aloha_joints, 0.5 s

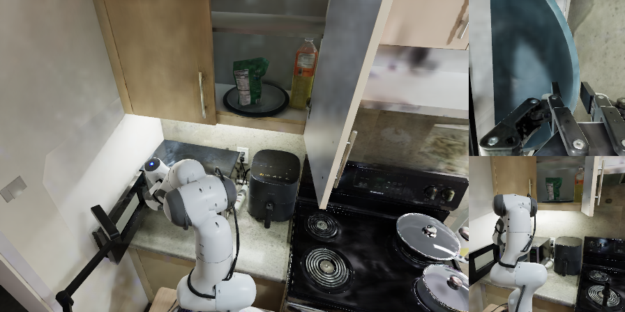R joints 13 9 26 -126 -32 149 -29, 499 371 187, 36 4 -93, -93 -6 -36, 30. Camera -416 -141 1236, 77 15 -62, 19 -98 0
[0.222, 0.162, 0.457, -2.194, -0.566, 2.600, -0.505, 0.35]

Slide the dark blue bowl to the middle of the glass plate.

[0.324, 0.083, 0.439, -2.311, -1.029, 2.622, 0.058, 0.00]
